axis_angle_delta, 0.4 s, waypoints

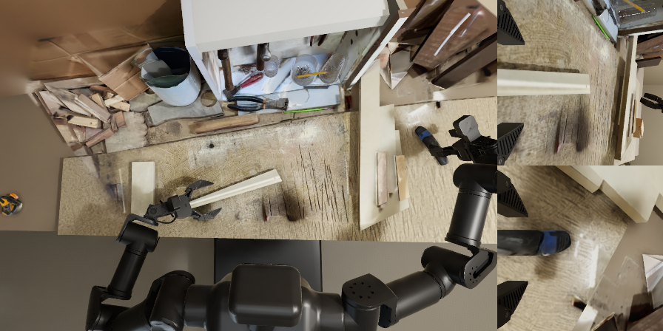R 499 -634 68, 33 12 -94, 57 -82 10, 80. L 285 182 51, 30 -83 -47, -94 -34 0, 93. Camera 278 -17 1201, 11 7 -99, 1 -100 -7

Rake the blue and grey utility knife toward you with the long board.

right position: 0.0 0.0 0.0; rotation: -0.15 0.46 0.88 0.1; gripper: 8.0
left position: 0.0 0.2 -3.2; gripper: 8.0
